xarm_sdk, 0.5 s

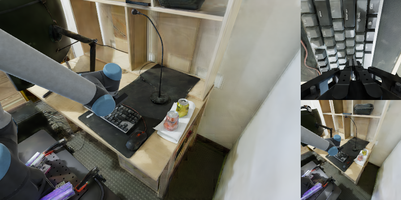R 463 60 58, -1 34 -94, -100 -1 0, 1. Camera 105 -479 649, 62 43 -66, 58 -81 1
arm.set_servo_cartesian([462.8, 59.6, 57.8, 179.8, 20.0, -89.5])
arm.set_gripper_position(14)

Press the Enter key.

arm.set_servo_cartesian([466.4, 20.6, 63.7, 180.3, 19.9, -89.4])
arm.set_gripper_position(0)
